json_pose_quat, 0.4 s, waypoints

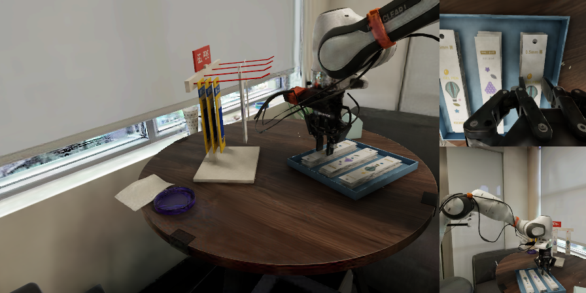R 631 -78 37, 0 0 -100, 97 -26 0, 32. Camera 302 626 386, 67 -63 -39, -71 -70 -9
{"arm": {"position": [0.631, -0.078, 0.037], "rotation": [0.003, 0.794, 0.607, 0.000], "gripper": 0.032}}

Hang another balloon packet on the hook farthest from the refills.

{"arm": {"position": [0.631, -0.078, 0.065], "rotation": [-0.006, 0.796, 0.605, 0.003], "gripper": 0.000}}
